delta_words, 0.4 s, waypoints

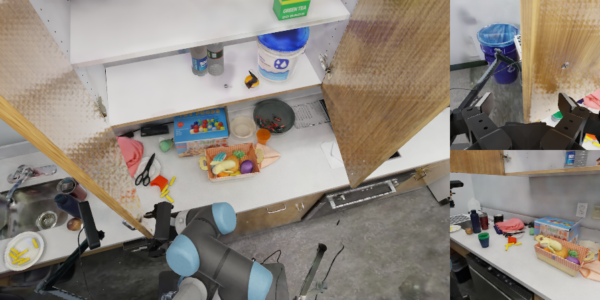R -236 846 178, -82 57 0, 0 0 100, 85. Camera 1431, 0 88 47, 100 0 0

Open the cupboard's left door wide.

R left 65 up 1 near 29 ccw 3 open 1
